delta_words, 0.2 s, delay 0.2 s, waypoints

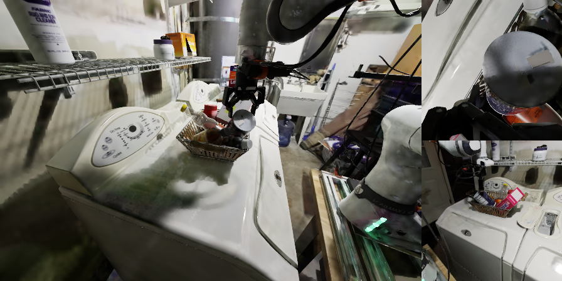R 120 195 498, 2 100 -2, -95 1 -30, 84. Camera 356, 2 52 86, 100 -5 0

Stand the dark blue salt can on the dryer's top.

R right 1 down 27 near 9 tipaway 0 open 1
